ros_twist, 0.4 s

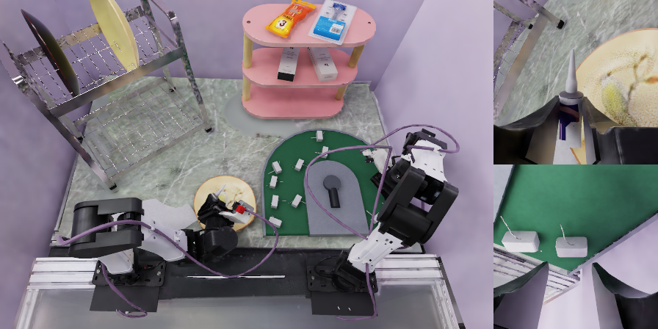R 228 -480 79, -2 1 -100, 63 -77 -2, 49. L 206 73 86, 98 -11 -16, -19 -74 -65, 26. Camera -175 -9 962, 50 -1 -87, 2 -100 3

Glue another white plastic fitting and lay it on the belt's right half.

right_twist: {linear: {x: 0.073, y: 0.257, z: 0.010}, angular: {x: -0.02, y: 0.01, z: -0.63}}
right_gripper: {position: 0.049}
left_twist: {linear: {x: 0.000, y: 0.000, z: 0.000}, angular: {x: 0.00, y: 0.00, z: 0.00}}
left_gripper: {position: 0.000}
